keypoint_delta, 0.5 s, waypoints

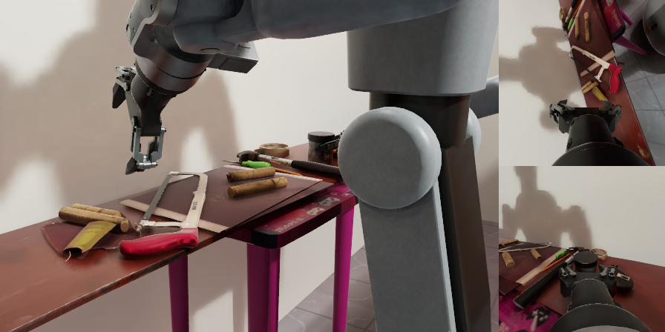R 190 258 1266, -90 34 26, 28 0 96, 79. L -183 128 670, -49 59 65, 26 80 -53, 103. Camera 296, 0 24 97, 100 0 0

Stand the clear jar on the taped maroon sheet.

R500499500517501554486500449 L500500500
